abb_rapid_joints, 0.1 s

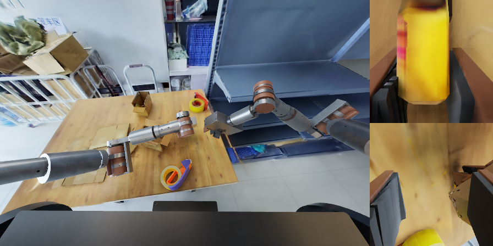R joints -37 60 43 -118 57 90 -97, 510 -123 148, 27 45 -85, 0 88 47, 35. L joints -126 -107 153 -73 0 97 -88, 617 11 26, 43 1 -90, 19 -98 9, 18. Torso joints 497. Base. Head 0 52. Camera 156 -3 652, 63 1 -78, 0 -100 0
T_ROB_R: MoveAbsJ [-37.4,59.9,42.8,-118.2,56.9,90.4,-97.2], vmax, fine, tool0;
T_ROB_R: g_MoveTo 34.7;
T_ROB_L: MoveAbsJ [-126.1,-106.8,152.9,-73.4,-0.4,96.8,-88.0], vmax, fine, tool0;
T_ROB_L: g_MoveTo 17.8;
Set_torso [497.0];
Set_base [0.0,0.0,0.0];
Set_head [0.0,52.0];

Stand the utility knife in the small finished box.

T_ROB_R: g_MoveTo 32.8;
T_ROB_L: MoveAbsJ [-131.7,-106.8,152.5,-76.6,-6.3,103.0,-88.7], vmax, fine, tool0;
T_ROB_L: g_MoveTo 4.4;
